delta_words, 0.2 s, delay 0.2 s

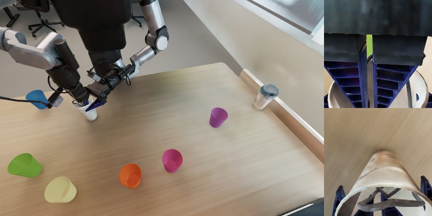R -342 547 464, 1 100 -1, -78 2 63, 11. L -359 536 452, -54 3 -84, -84 0 54, 79. Camera 645, 2 77 64, 100 -2 0

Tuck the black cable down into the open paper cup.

R left 7 up 35 away 2 cw 14 tipleft 1 open 11 L right 1 down 1 near 1 tipaway 0 close 2
